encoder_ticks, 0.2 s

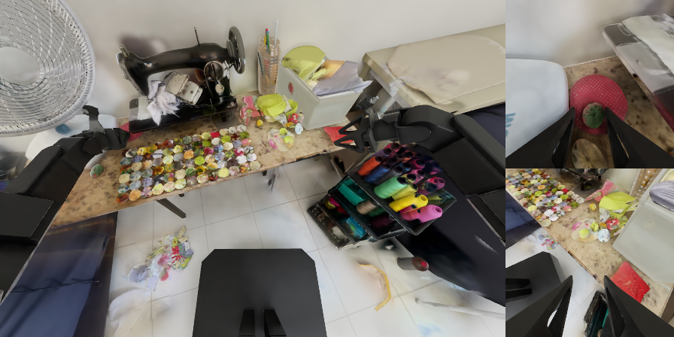R joints -24 46 24 -86 -54 47 48, 555 -241 100, 36 64 -69, 87 -49 0, 48. L joints 21 -45 -16 59 46 -11 -24, 643 512 19, 80 1 -60, 1 -100 1, 45. Torso joints 66. Base. Camera 217 24 500, 50 0 -87, 0 -100 0
1775,2573,2325,1066,1435,2581,2596,48,2283,1535,1869,2714,2577,1921,1770,45,66,0,0,2048

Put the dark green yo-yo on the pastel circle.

1775,2573,2325,1066,1435,2581,2596,49,2285,1539,1869,2713,2573,1920,1771,46,66,0,0,2048
